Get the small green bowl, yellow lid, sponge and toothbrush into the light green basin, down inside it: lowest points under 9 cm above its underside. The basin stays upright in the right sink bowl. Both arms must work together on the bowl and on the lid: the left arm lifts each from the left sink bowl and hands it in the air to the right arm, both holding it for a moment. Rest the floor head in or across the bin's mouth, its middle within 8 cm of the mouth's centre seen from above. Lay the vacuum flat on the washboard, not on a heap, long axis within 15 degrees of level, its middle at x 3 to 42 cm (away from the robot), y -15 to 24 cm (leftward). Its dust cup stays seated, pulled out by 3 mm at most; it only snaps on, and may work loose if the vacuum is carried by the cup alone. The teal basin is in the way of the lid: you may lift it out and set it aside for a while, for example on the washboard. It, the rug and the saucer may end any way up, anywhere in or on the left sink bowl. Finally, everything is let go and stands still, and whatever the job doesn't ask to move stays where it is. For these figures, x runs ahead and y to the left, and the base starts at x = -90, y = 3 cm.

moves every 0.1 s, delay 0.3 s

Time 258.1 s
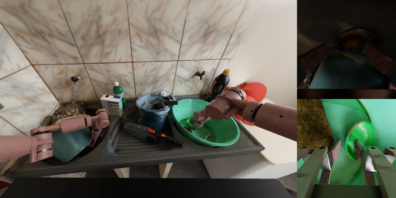C539 R600690389504592540536462585032e580558324 L398691348461592493493489401080e385602311 E500539

R499467494 L489509495501501506500e509513489
R499455493 L490510493500501506500
R498446490 L489508496500501507500
R497442490 L489508497500501507500
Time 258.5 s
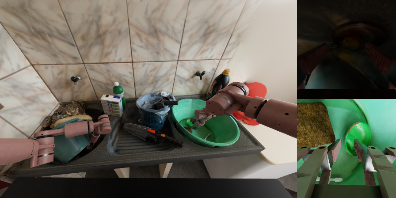C539 R600684387504592539535462585032e579550324 L393695345452587495491489401080e388605309 E500539

R497442490 L489507498500501507500
R498449492 L490506499501501506500e512508492
R498454492 L490505500501500505500e510509491
R498464494 L492506498
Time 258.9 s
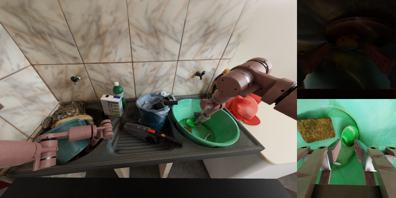C539 R600661382505592539536462585032e578529320 L388699343443582495492489401080e392608307 E500539

R498471495 L495505500
R498481497 L496504500
R498489498 L497504500
R499495499 L498502500
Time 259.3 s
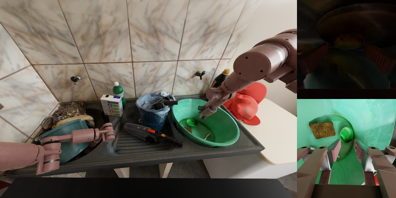C539 R599643379505592540536461585032e578514313 L385701343439579497492489401080e395610305 E500539

hold
Le502503497
Le502503497
hold
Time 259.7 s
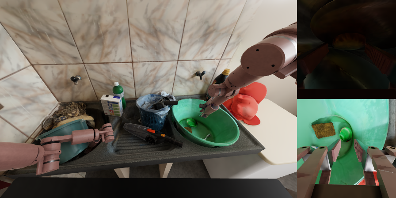C539 R599639379505592540536461585032e578509310 L384703343439579496492489401080e395610304 E500539

hold
hold
hold
L499500500500501500460
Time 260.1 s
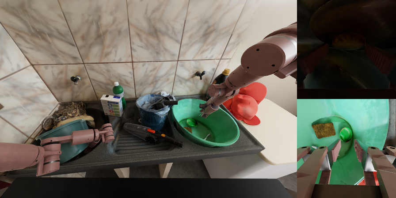C539 R599639378505592540535461585032e578509310 L384703343439579496492489401080e395610304 E500539

L498499500500500500460
L498499500500500500470
L499499500500500500476
L500500500500500500476
L500500500500500500476
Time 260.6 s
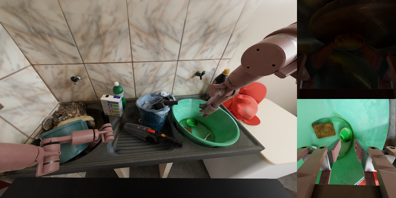C539 R599639378505592540535461585032e578509310 L383702343439579497491489401065e395611303 E500539

hold
hold
hold
hold
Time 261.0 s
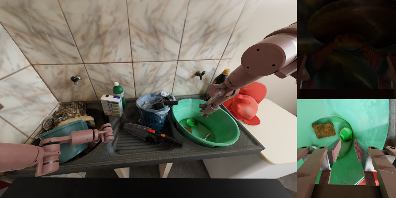C539 R599639378504592540535461585032e578509310 L383702343439579497491489401065e394611303 E500539

R497500499500500502512 L504497500500500499490
R494500498500500503512 L509494501500499497490
R489499495501501504507 L517490501499499493490
R483498493501501506500 L522488502499499489490
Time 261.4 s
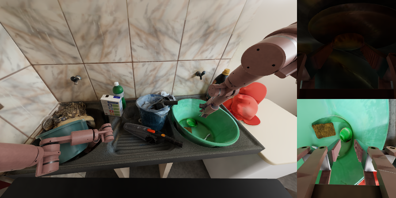C539 R599639378504592540536462585034e579509310 L383702343439579497491489401065e394611303 E500539

R476497490501501509500 L524484505499498487490
R471496488501502512500 L524481507499498486490
R466496485501502513500 L525475509499499487490
R461494484501502515500 L525469511499499489490
